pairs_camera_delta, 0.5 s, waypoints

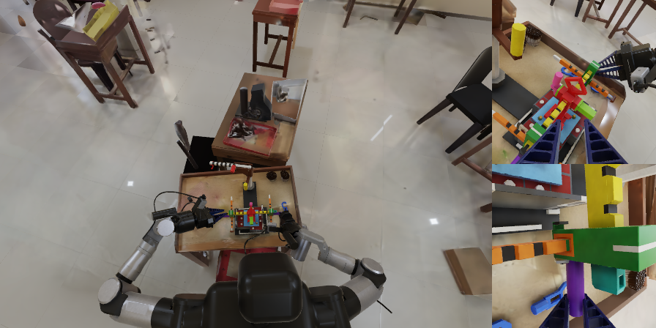R 182 270 1243, -27 -23 94, -1 -97 -24, 13. L -106 228 1088, 85 -15 51, 51 49 -70, 22. Camera 1338, -2 -50 -87

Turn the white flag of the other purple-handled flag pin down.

R: position x=-2 y=+7 z=+1 rotation rx=+8.3 ry=-0.5 rz=+0.0 grip=-13 | L: position x=-1 y=+0 z=+0 grip=+1
